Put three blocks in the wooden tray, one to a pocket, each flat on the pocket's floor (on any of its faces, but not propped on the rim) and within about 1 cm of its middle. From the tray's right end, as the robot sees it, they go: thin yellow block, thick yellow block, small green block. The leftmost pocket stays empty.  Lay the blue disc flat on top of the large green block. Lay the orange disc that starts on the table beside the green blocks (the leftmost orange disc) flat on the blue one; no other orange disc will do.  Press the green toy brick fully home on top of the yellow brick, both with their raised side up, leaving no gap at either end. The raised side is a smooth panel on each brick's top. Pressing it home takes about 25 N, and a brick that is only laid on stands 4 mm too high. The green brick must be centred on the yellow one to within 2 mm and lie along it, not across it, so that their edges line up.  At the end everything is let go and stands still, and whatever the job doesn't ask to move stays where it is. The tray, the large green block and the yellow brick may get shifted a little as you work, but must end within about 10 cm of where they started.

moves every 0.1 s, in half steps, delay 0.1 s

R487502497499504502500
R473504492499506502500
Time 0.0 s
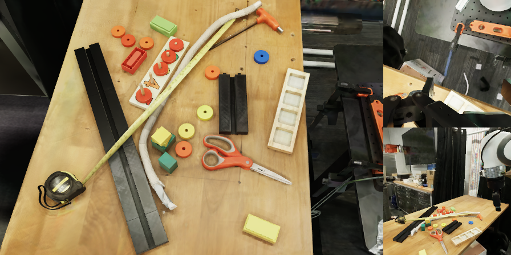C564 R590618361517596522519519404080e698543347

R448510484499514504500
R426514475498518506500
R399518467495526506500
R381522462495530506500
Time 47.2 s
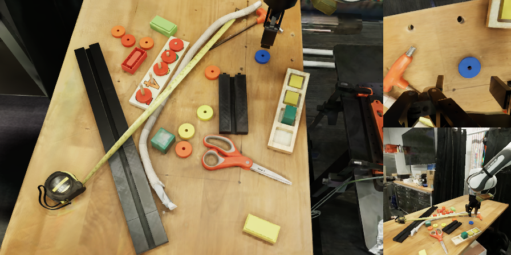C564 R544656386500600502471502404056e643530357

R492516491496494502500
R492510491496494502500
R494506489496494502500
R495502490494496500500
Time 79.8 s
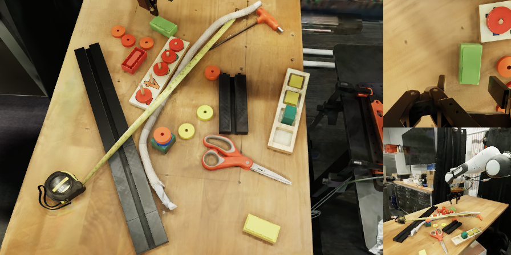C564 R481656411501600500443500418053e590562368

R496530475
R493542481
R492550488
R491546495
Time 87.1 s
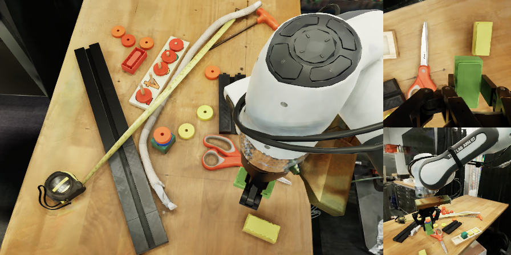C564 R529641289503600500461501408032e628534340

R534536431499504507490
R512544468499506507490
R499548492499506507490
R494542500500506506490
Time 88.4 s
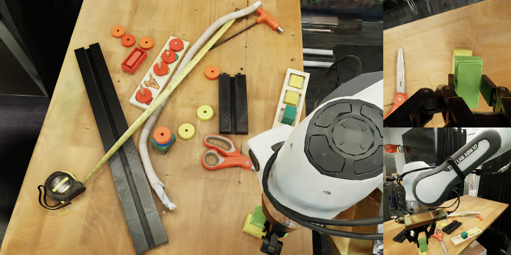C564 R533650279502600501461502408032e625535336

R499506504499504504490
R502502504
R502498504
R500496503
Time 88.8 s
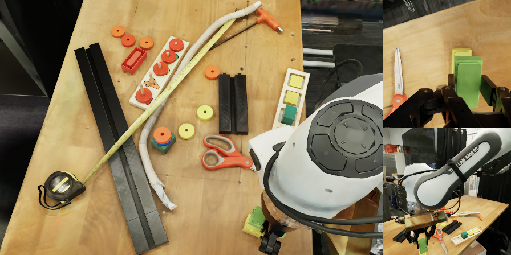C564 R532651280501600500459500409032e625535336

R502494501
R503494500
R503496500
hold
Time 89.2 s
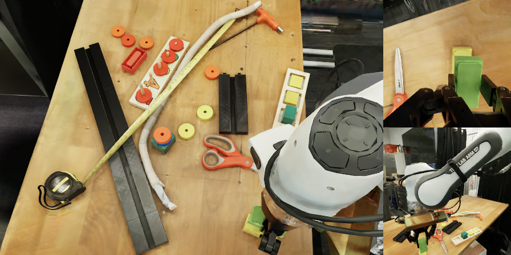C564 R532650280500600500459500409032e626535337

hold
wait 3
R500518500
R498532499500498500490
R497542497
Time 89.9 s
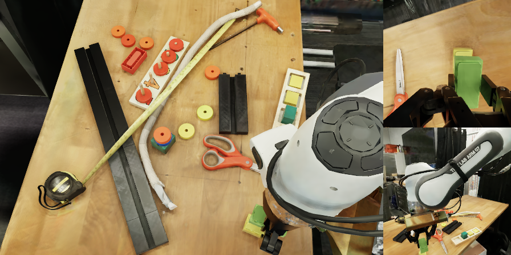C564 R533651280500600500459501409032e626535337

R495544496
R492542493
R490536494499498502490
R490532494
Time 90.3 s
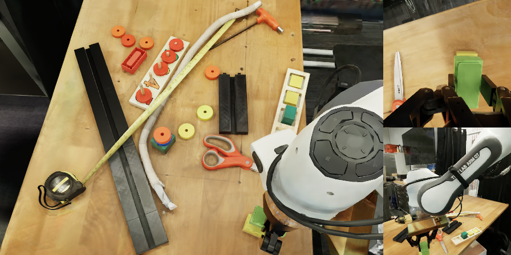C564 R534656281500600501460501408032e624536336

R490530494
R490530494
R491528492500498500490
R491522492
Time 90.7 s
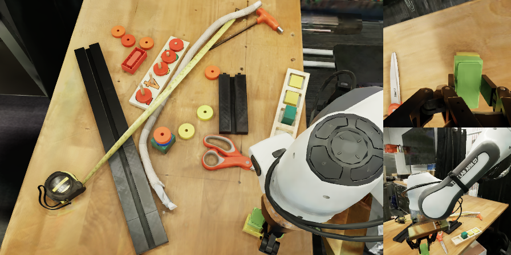C564 R533659281500600501460500408032e623537335

R491516492
R490512494
R490510494
R491508495
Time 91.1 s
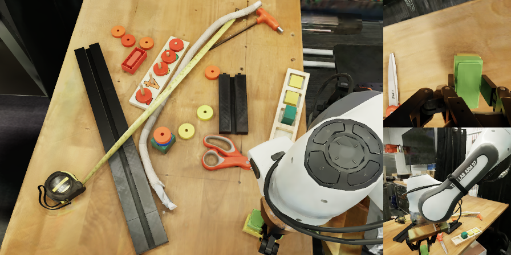C564 R533661280500600501461500408032e622537335

R491506495
R493502496
R494500498
R497498497
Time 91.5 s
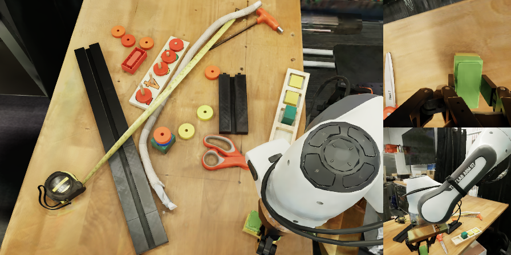C564 R532662280500600500461500408032e621537335

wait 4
R504502501
R504506501
R504506501
R502506501
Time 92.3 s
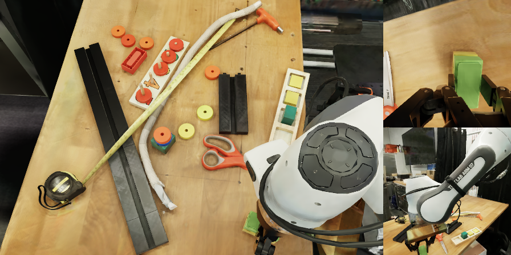C564 R532662280500600500461500408032e621538335

R502504501
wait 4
R502506501
R502512501
R502518501
R502524501
R502530501
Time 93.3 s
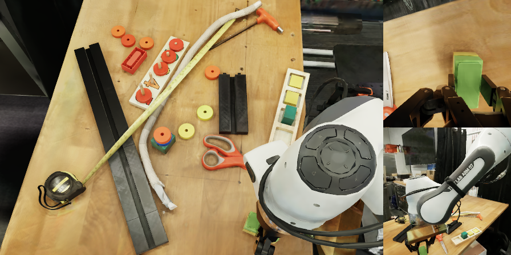C564 R532662280500600500461500408032e620538334

R502534501
R502540501
R503544503
R504544501
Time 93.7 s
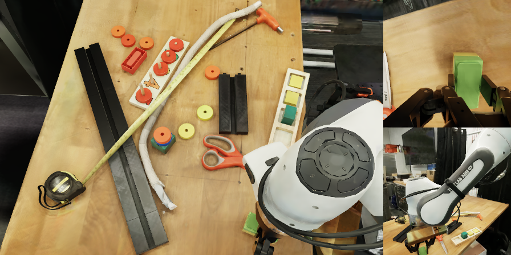C564 R532663279499600501461500408032e620538334

R504550501
R504556501
R504560501
R506564502
R506570502
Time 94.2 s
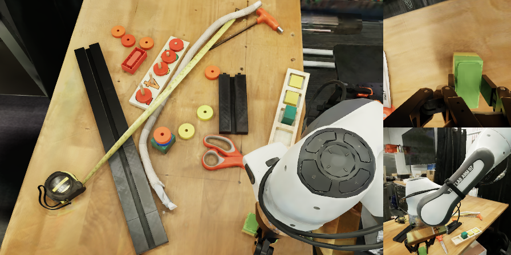C564 R531663279499600501461500408032e620538334

R506574502
R507580504
R507586504
R509590505e458526484
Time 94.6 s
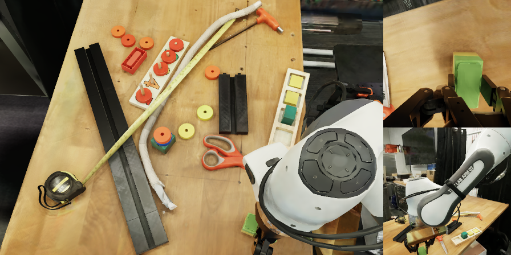C564 R531663279498600501461500408032e620538334

R509594505
R510600504
R512606505500502494490e448532481
R512610505500502494490
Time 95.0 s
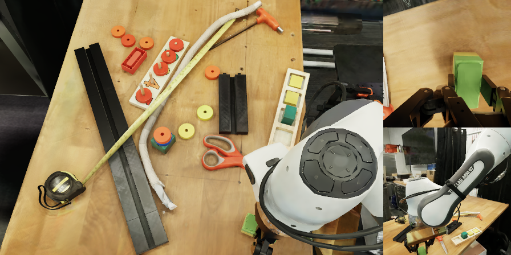C564 R531664279497600500461499408032e620538334

R513616506500502494490e442536478
R513620506500502494490
R513616506499502492490
R515620508499502492490e440538477
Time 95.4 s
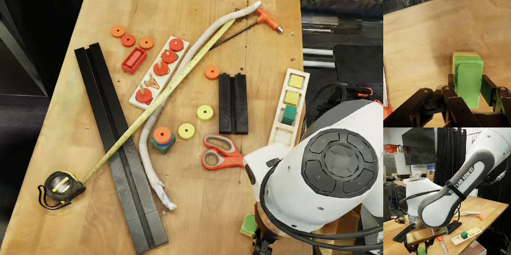C564 R530664279496600500461499408032e620538334

R516624506499502492490
R516624506499502492490e439538476
R516626506499500492490
R517630507501500490490e439538476
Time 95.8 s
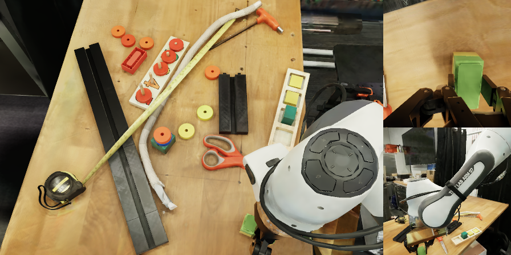C564 R530664279496600500461498408032e619538334

R517632507501500490490
R500500500500500500490
R500500500
R502498501
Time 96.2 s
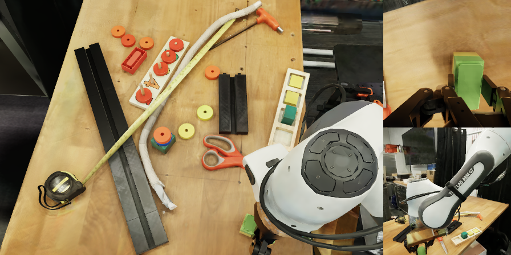C564 R530664279496600500461498408032e619538334

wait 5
R502498501500500500523
R502498501500500500523
R502498501500500500523
R502498501500500500517
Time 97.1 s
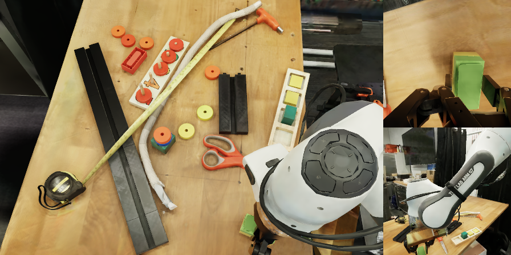C564 R530664279496600500461498408047e619538334

R503486500500500500508
R503476500
R503454500
R504438501
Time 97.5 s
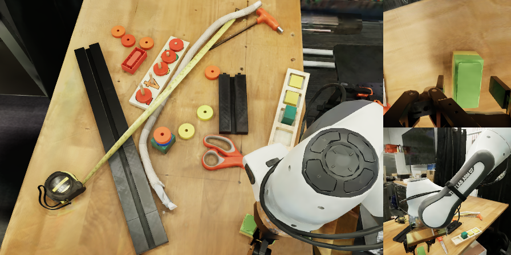C564 R529663279495600500461498408055e621538334

R510412504
R514394505
R519398506
R523408504
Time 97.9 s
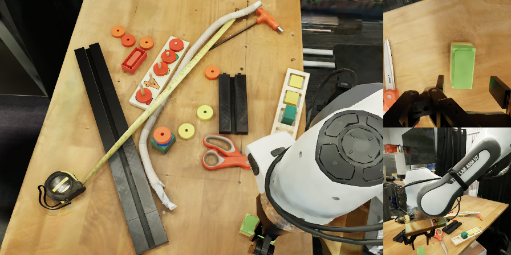C564 R529650279494600500460498408055e626535336

R523430504
R521450503498496496500
R518466500498496493500
R516474500498496493500
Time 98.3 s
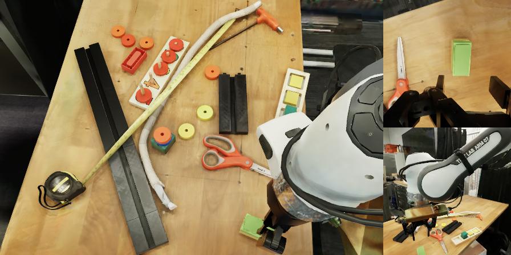C564 R531641280493600500460498409055e631533338

R513484498500498494500
R510488498
R510492498
R510494498
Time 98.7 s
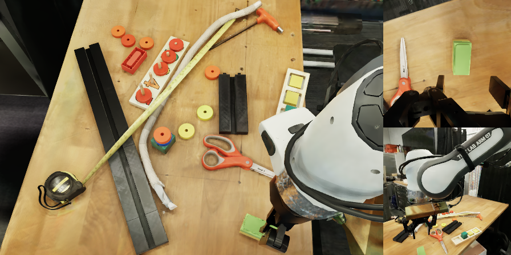C564 R531640280494600501460498409055e632533339

R510494498
R510494498
R508494497
R505494497
R503496500
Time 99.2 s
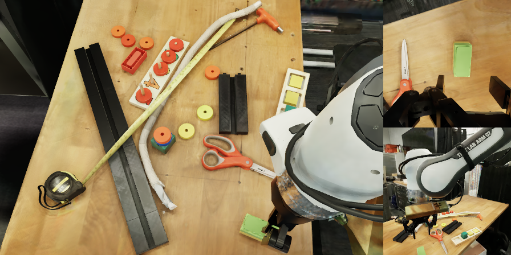C564 R532639280496600501460499408055e632533339

hold
hold
hold
hold
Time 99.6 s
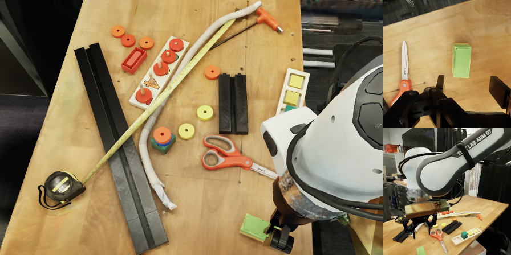C564 R532639280496600500460499408055e632533339

hold
hold
hold
hold
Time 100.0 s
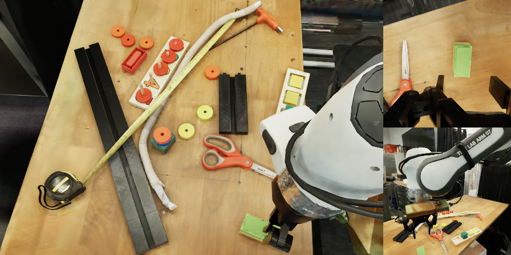C564 R532639280496600500460499408055e632533339

hold
hold
hold
hold
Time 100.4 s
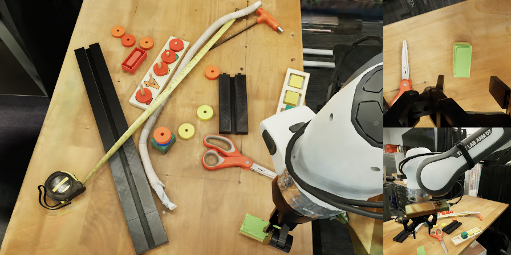C564 R532639280496600500460499408055e632533339

hold
hold
hold
hold
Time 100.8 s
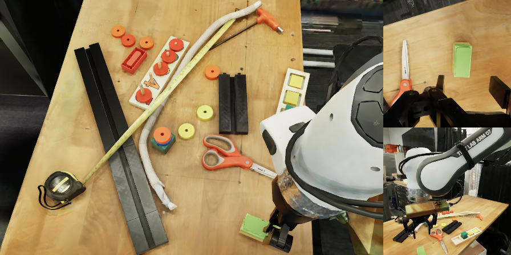C564 R532639280496600500460499408055e632533339

hold
hold
hold
hold
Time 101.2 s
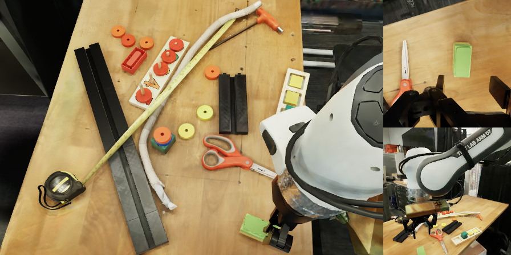C564 R532639280496600500460499408055e632533339

done
